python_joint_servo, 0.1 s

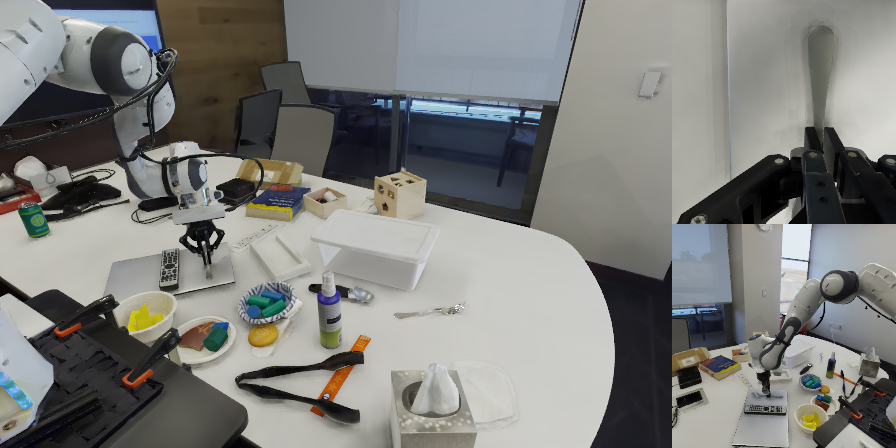R joints 13 59 11 -94 -25 140 -11, 553 224 39, -13 -17 -98, -77 63 0, 9. Camera -55 -620 655, 75 47 -47, 52 -85 -3
arm.servo_j([0.222, 1.031, 0.193, -1.641, -0.444, 2.444, -0.188])
arm.gripper.move(0.009)

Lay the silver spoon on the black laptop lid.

arm.servo_j([0.218, 1.027, 0.196, -1.646, -0.440, 2.445, -0.189])
arm.gripper.move(0.005)
